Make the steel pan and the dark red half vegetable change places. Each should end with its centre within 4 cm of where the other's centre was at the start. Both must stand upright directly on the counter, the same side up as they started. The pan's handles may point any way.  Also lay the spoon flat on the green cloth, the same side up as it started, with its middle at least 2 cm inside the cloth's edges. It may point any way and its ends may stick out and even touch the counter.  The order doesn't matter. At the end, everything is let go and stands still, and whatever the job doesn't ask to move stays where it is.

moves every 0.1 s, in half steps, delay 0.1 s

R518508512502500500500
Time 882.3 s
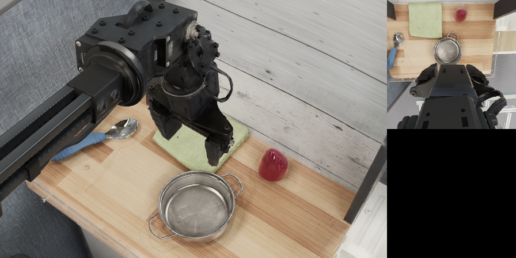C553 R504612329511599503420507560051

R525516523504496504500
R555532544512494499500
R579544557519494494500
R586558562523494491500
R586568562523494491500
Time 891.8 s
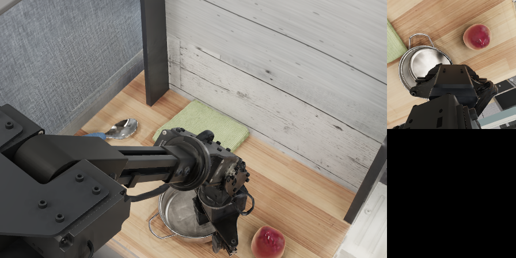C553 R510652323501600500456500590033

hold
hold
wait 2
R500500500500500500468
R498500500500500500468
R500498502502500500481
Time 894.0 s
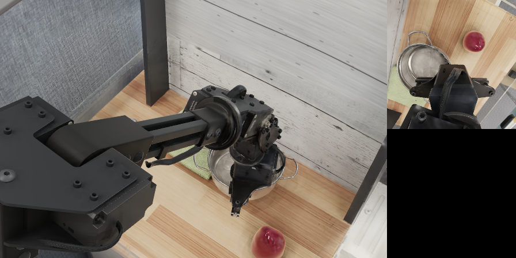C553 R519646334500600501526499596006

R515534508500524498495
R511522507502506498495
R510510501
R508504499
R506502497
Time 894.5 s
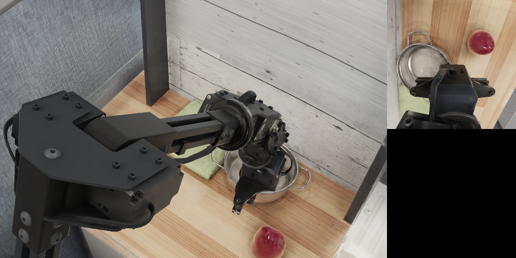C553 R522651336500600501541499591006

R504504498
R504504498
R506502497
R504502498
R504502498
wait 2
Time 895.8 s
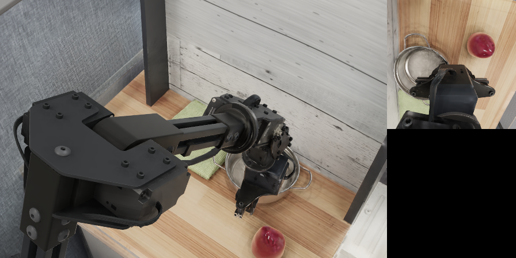C553 R523652335500600500543500590022

hold
R498480500500494500529
R500462500500492500529
R504440496500452500518
R507424491502414498500
R513432476504404498500
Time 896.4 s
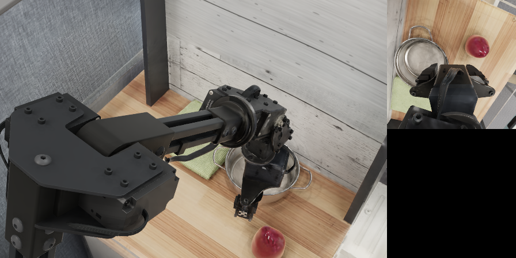C553 R522644334498600498509502600050

R518448462504404498500
R522476445502406500500
R522498433500406502500
R514520448500436502500
R509530471502466502500
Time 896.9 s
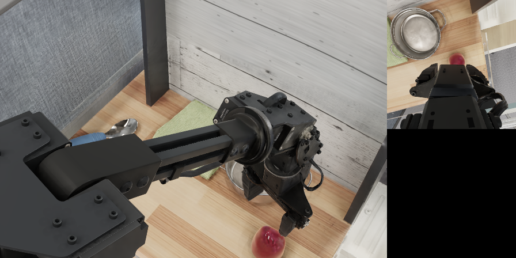C553 R527639321501600498433502574050

R501522492502484502500
R500508500
hold
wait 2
R498502502
hold
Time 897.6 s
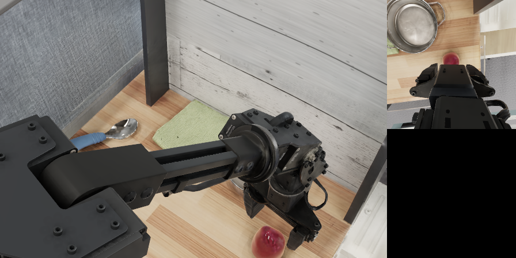C553 R528640320501600499427502568050

hold
hold
R500518500
R500536500
R498546496
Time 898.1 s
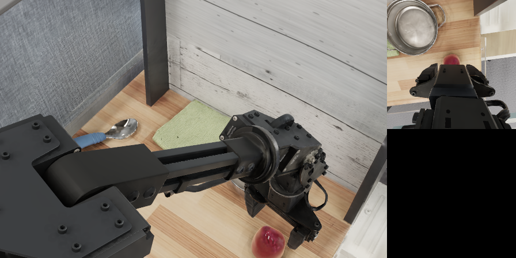C553 R528642321502600500427501569050

R498546496
R498534498
R498524498
R496514498
R498504498
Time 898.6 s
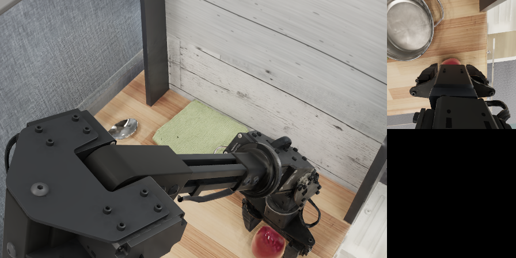C553 R528651320501600500427501569050

hold
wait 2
R500500500500500500492
R498500500500500500492
R498500500500500500484
R500500500500500500484
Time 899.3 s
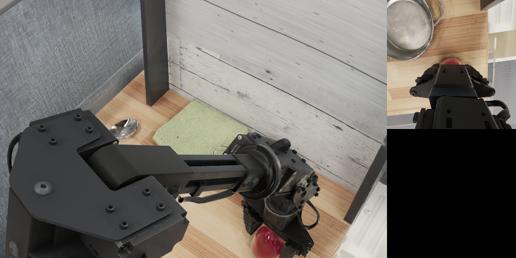C553 R528651320501600499427501569042

R502500502500500498484
R502500500500500500484
R500500500500500500492
R500500500500500500492
R500500500500500500492
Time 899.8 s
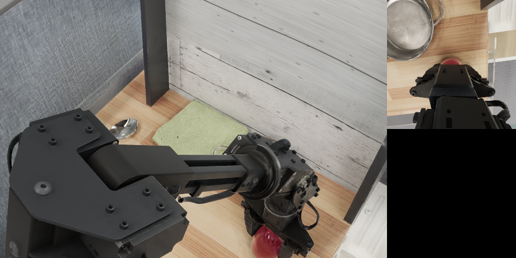C553 R528651320501600499427501569040

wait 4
R498478502
R494458503
R456460521
R421460544
R396482554
R388504555498494500490
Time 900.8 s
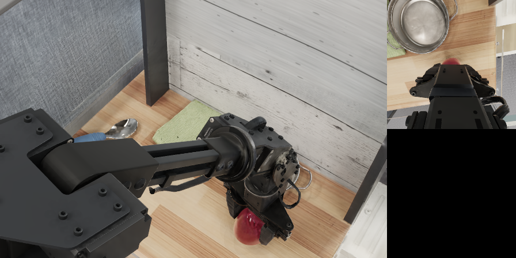C553 R519645325500600500430500572040

R420524540500494500490
R453534526500492498490
R479532509
R492530501
R496516498
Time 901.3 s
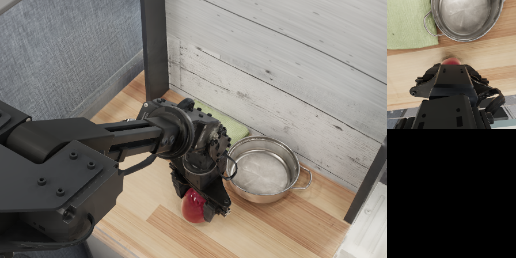C553 R505650332500600501429499570040

R498506498
hold
hold
hold
R498500500500498498514
R498500500500498500512
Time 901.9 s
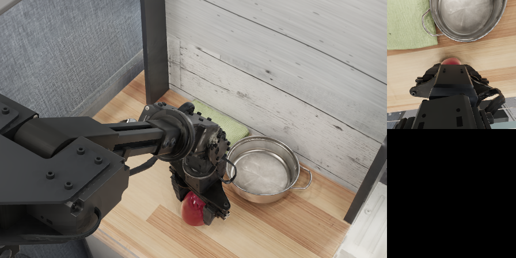C553 R505651332500600501429500570041

R498500500500500500509
hold
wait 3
R500482500
R500462500
R480444514496506502500
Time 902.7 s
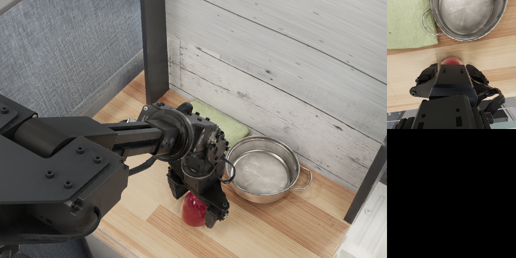C553 R505651332500600500429500570050

R459426531496512502500
R430446558498516504500
R412470571497522508500
R398488574493524513500
R396498575491528513500
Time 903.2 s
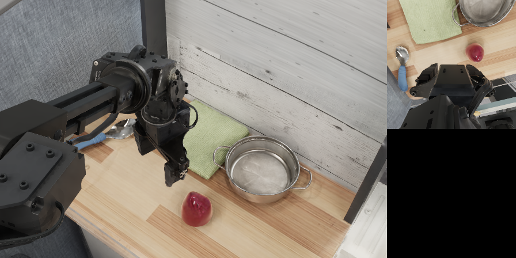C553 R488638344495600496444500583050

R401514568493524513500
R407522565495520513500
R438534541495514509500
R468540520497506506500
R489526505
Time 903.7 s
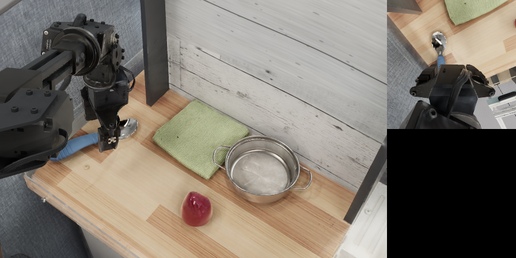C553 R471644355487599493457501590050

R497508506
R499498506
R497498506
R497498506
R496498504
R498498504
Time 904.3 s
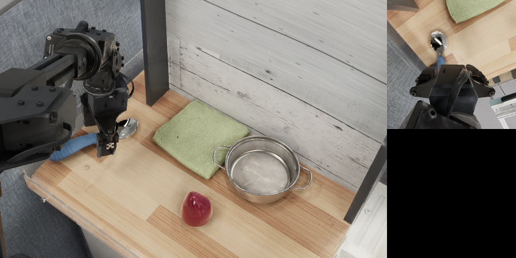C553 R470646356486599492458502591050

hold
hold
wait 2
R496510502
R494522503
R494528503
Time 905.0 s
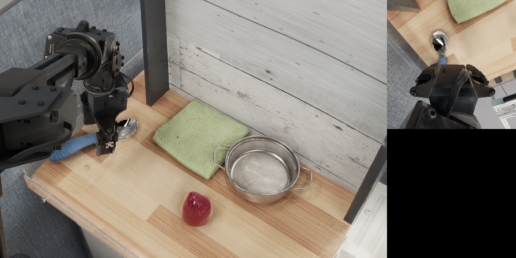C553 R470648357485599493459501591050

R496530502
R498524500
R498520498
R498510498
R498506498
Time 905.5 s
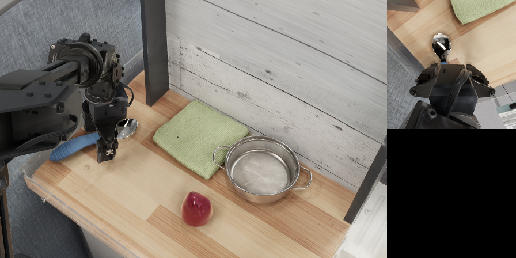C553 R469652357485599493459500591050

R500502496
hold
R500502498500496500460
R500502498500496500460
R500500500500498500463
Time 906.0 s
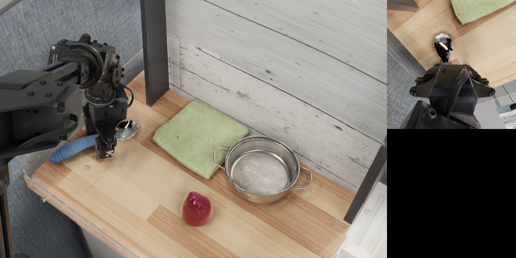C553 R469653357485599493459500591029

R500502498500498500482
R500500498500498500482
R498500500500500500482
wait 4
R502480500
R504460500500504500490
R541448505500516500490
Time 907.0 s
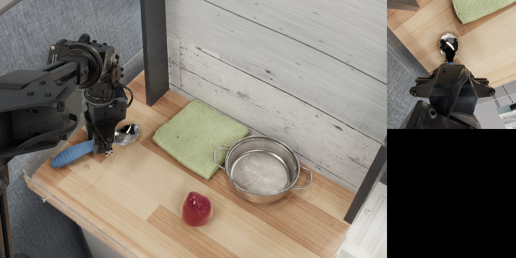C553 R469652357485599492459501591019

R582442511502530500490
R613460517504542498490
R637478516502550498490
R632496513500546498490
R624506512500540498490
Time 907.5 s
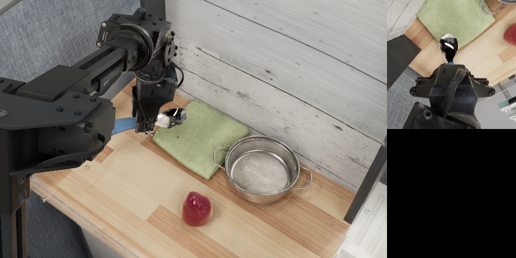C553 R492643361484599500487498599019

R581526503498526500490
R544540499498514500490
R516536498498506500490
R508524501
R506510501
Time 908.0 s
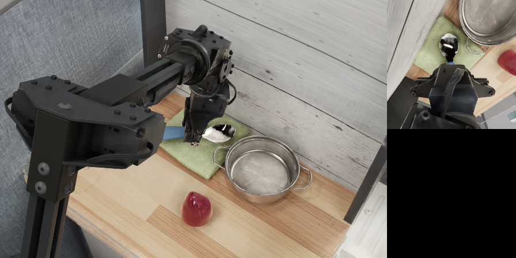C553 R502650360483599499499501600019

R504504502
R504498502
R504498502
R504498502
R504498500
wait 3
R500500500500500500516
R500500500500500500516
R500500500500500500513
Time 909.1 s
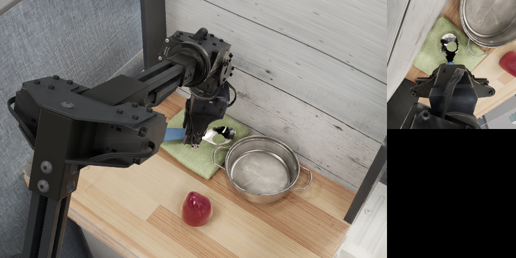C553 R502651361483599499499501600032

hold
hold
hold
R500476500500500500517
R502456500500500500517
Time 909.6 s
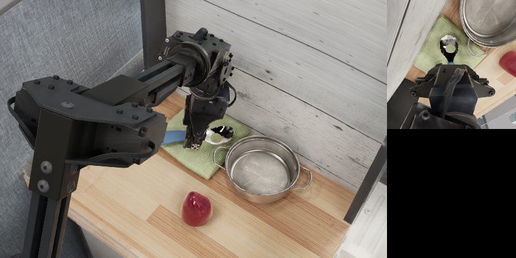C553 R502651361483599499499501600037

R497418494500500496510
R495386489501500492500
R483374478502500480500
R480378464500500470500
R474408465501498476500
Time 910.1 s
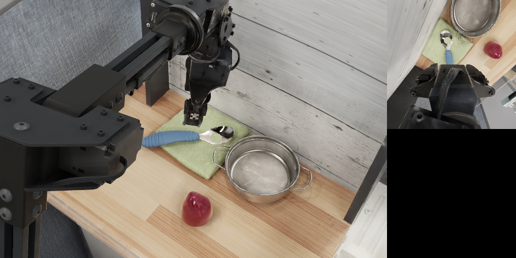C553 R503629358491600501503499600050

R472438469500496486500
R485474478495498493500
R495492489
R497500494
R497502494
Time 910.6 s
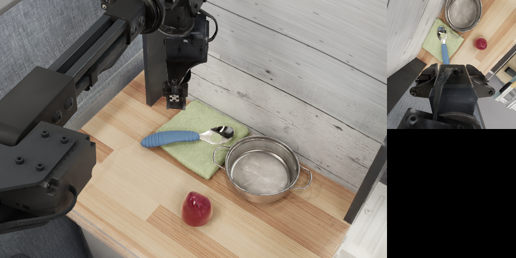C553 R499618354500600502502498600050

R499502494
R499502494
R497502494
R498502496
hold
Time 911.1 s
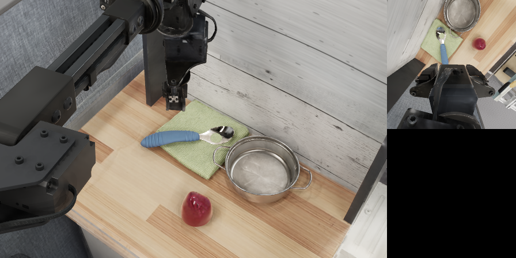C553 R498618353500600501502499600050

hold
hold
hold
hold
hold
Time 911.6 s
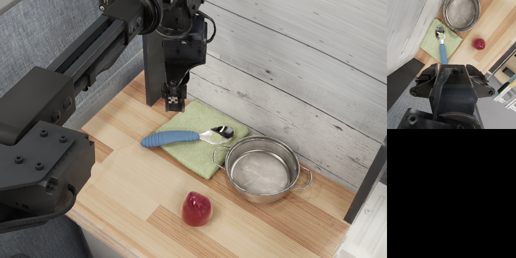C553 R498618353500600500501500600050

hold
hold
hold
hold
hold
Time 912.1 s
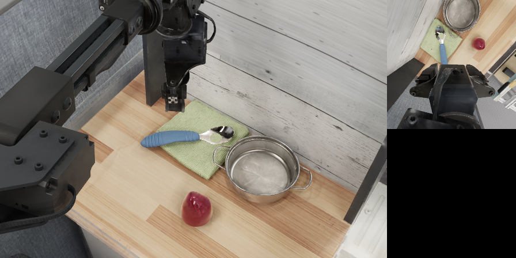C553 R498618353500600500501500600050

hold
hold
hold
hold
hold
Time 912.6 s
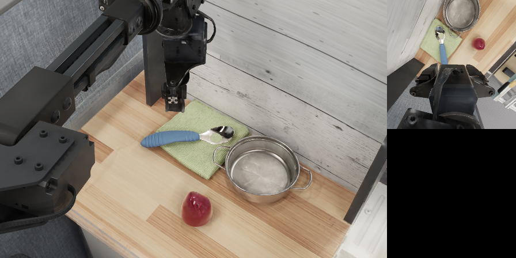C553 R498618353500600500501500600050

done
